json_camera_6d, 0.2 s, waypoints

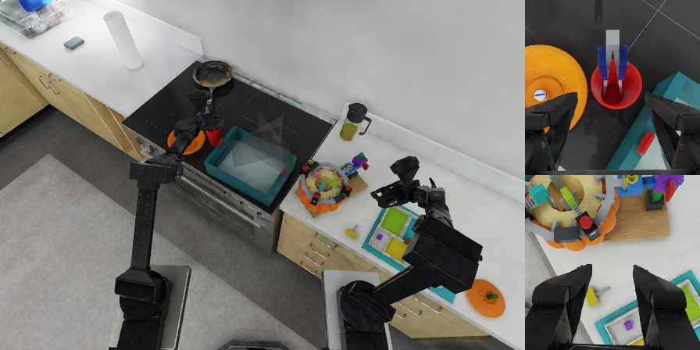R 391 56 950, -29 -7 95, 91 -34 25, 41. L -229 -214 1191, 0 -17 99, 100 -6 -1, 70. Camera 1082, 1 -51 -86
{"right": {"position": [0.391, 0.056, 0.950], "rotation": [-0.305, -0.939, -0.157, 0.907, -0.337, 0.255], "gripper": 0.041}, "left": {"position": [-0.229, -0.214, 1.191], "rotation": [-0.062, -0.984, -0.170, 0.998, -0.060, -0.014], "gripper": 0.070}}

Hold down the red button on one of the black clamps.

{"right": {"position": [0.370, 0.050, 0.959], "rotation": [-0.360, -0.915, -0.184, 0.864, -0.401, 0.306], "gripper": 0.040}, "left": {"position": [-0.220, -0.201, 1.163], "rotation": [-0.047, -0.983, -0.177, 0.999, -0.044, -0.016], "gripper": 0.070}}
